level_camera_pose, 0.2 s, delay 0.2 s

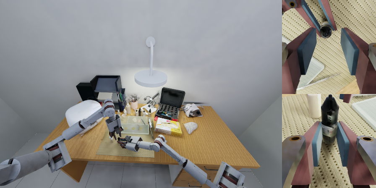R -165 703 395, -77 50 40, 46 -1 89, 17. L -176 648 396, 1 100 0, -79 0 -61, 30. Base. Camera 734, -1 57 82, 100 1 0
R459676349423550540546499589017 L456662349501600500421500439030 B500500500

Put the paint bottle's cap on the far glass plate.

R459676349423550540546499589011 L457664350500600500420501439031
